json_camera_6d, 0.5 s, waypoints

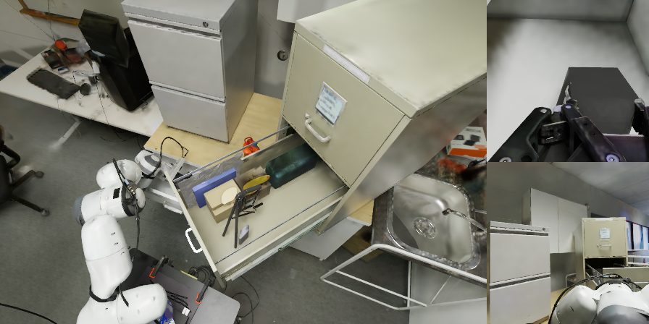R -255 160 1347, 78 57 26, -38 76 -52, 53. Camera 1113, 0 -56 -83
{"arm": {"position": [-0.255, 0.160, 1.347], "rotation": [0.493, -0.313, -0.812, -0.378, 0.763, -0.524], "gripper": 0.053}}

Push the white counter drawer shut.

{"arm": {"position": [-0.254, 0.162, 1.354], "rotation": [0.492, -0.303, -0.816, -0.375, 0.772, -0.513], "gripper": 0.074}}
